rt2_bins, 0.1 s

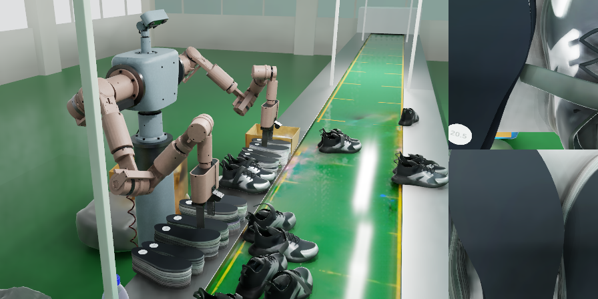R 423 -416 154, 0 0 -100, 1 -100 0, 82. L 427 334 179, -6 0 -100, -1 -100 0, 81. Camera 948 -1676 890, -32 88 -34, 94 34 0

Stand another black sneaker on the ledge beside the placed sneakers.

0 128 128 128 128 128 128 0 127 127 128 128 128 128 1
